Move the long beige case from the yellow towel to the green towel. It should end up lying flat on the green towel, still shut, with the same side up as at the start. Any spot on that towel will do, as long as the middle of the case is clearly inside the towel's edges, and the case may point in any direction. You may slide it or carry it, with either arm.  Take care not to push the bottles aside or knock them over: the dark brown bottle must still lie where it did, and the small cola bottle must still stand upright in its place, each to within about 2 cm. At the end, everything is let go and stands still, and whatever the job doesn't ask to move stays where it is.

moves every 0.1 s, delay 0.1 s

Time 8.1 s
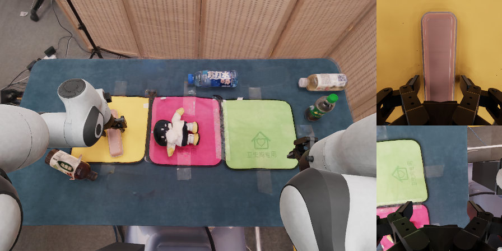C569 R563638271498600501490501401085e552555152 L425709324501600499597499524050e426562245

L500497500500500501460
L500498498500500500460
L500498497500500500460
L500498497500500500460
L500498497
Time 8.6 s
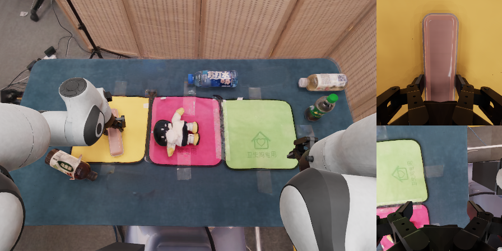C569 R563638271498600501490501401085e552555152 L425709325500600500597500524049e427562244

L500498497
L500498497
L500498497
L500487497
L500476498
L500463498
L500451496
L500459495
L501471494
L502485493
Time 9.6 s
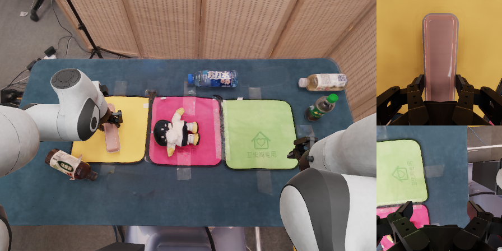C569 R563638271498600501490501401085e552555152 L424697326499600501597501524049e427558239

L503495492
L503499493
L503498495
L503496498
L503495500
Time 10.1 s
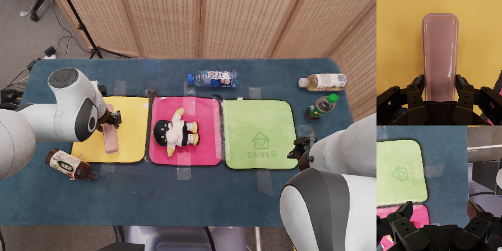C569 R563638271498600501490501401085e552555152 L424697324499600500597501524049e427557236

L503496500
L502497500
hold
hold
hold
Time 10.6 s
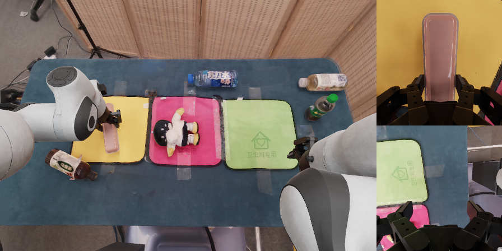C569 R563638271498600501490501401085e552555152 L425695324500600500597500524049e427556235

hold
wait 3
L509492501
L519483501
L538471501
L554462501
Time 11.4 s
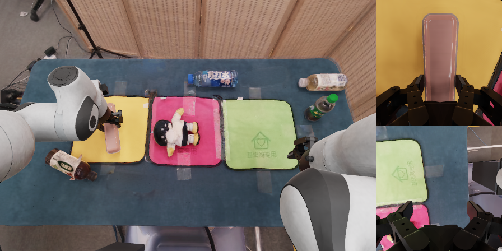C569 R563638271498600501490501401085e552555152 L429693324501600499597500522049e429555233

L558464501
L555469502
L548476502500497500490
L531486503500496500490
L530490505499496501490
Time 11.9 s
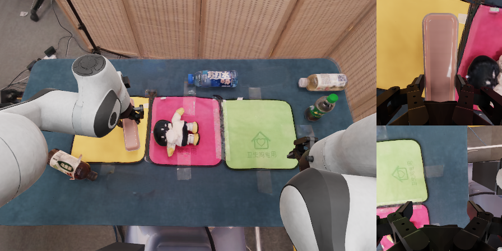C569 R563638271498600501490501401085e552555152 L450682323501600500598499521049e433552227

L533492505499496501490
L540491506499497501490
L534492506500497501490
L536494506500497501490
L537495507500497501490
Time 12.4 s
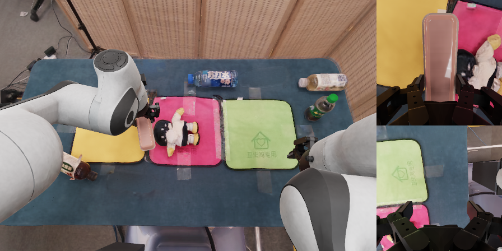C569 R563638271498600501490501401085e552555152 L463678322501600500598499522049e436552226

L542496507500497501490
L534498508500497501490
L536500509499497502490
L538503510499497502490
L543504511499497502490
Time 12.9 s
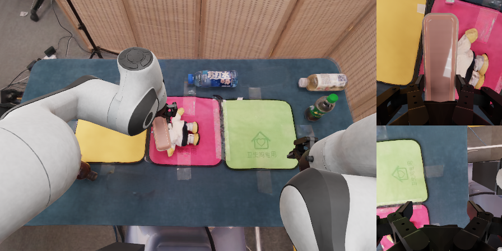C569 R563638271498600501490501401085e552555152 L477675321502600500598498522049e439552226

L535506512500497502490
L537508513500497502490
L538509513500498503490
L542510513500498503490
L534509514500498503490
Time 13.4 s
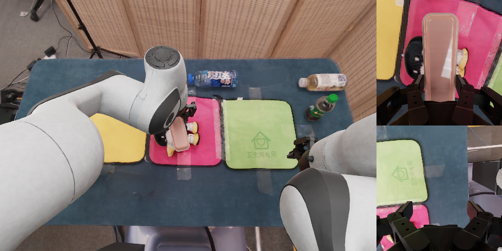C569 R563638271498600501490501401085e552555152 L493674321503600499597497522049e442554229

L535511514500498504490
L537512515501498504490
L542512515501498504490
L534512515501498504490
L536513515501498504490
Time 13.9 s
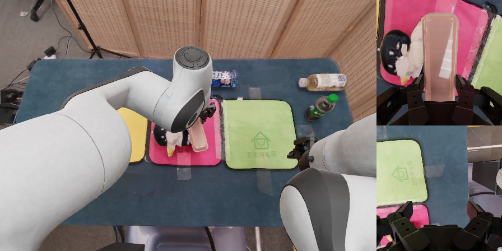C569 R563638271498600501490501401085e552555152 L507675320504600499597497522049e447557233

L537515516501498504490
L542516516501497504490
L534515515501497504490
L536517515502498504490
L538519516502498504490
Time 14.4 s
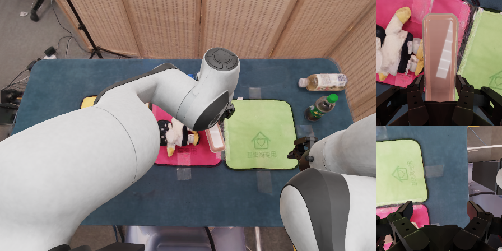C569 R563638271498600501490501401085e552555152 L521678320503600498597497522049e453562238

L542520516502498504490
L534518516502498504490
L536521516502497504490
L537523517502497504490
L541525517502497504490
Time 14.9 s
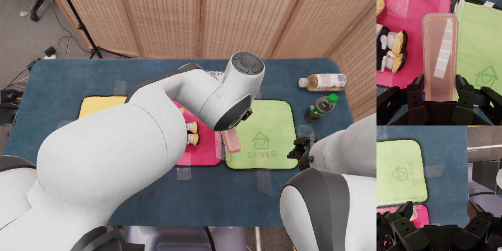C569 R563638271498600501490501401085e552555152 L535681320503600497597497522049e459568243

L533523517503498504490
L533527517503498504490
L533530518503497504490
L536533518503497504490
L529529518504497504490
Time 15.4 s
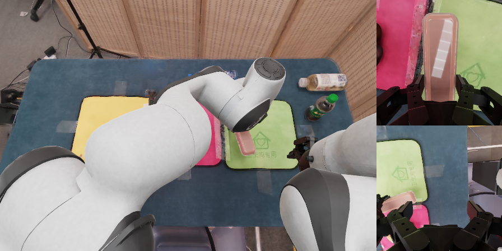C569 R563638271498600501490501401085e552555152 L549687320504600496597497522049e466576247

L528535518504497504490
L526538518504497504490
L523538518504497504490
L518539517504497504490
L512537517504498504490
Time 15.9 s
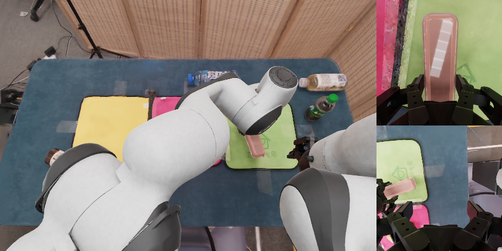C569 R563638271498600501490501401085e552555152 L559697320504600496597498522049e473585251

L507533517504498504490
L504528518505497504490
L502524517505497503490
L502521517505497503490
L502520516505498503490
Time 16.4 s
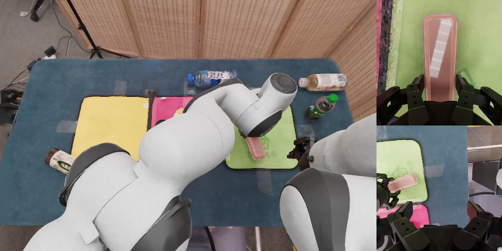C569 R563638271498600501490501401085e552555152 L560704320502600495597499522049e476591253

L502520516506498503490
L501521515506498503490
L501522515506498503490
L502519515506498502490
L502517516506498502490
